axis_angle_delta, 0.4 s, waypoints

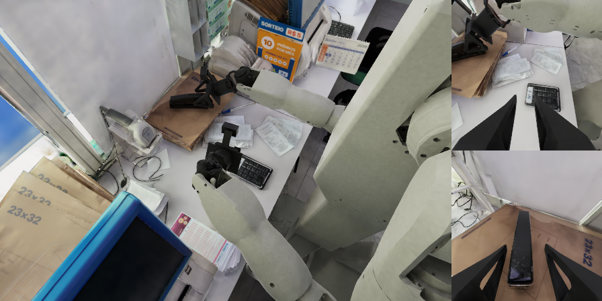R 639 -116 116, 78 44 -45, 48 -88 -2, 67. L 383 59 176, 12 -78 -62, -99 -15 1, 31. Camera 189 415 843, 27 -44 -86, -86 -51 -1

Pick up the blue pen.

right position: -3.5 -2.1 3.0; rotation: 0.03 -0.39 0.92 0.1; gripper: 6.8
left position: 0.1 0.3 0.0; rotation: 0.99 -0.08 -0.13 0.5; gripper: 3.2
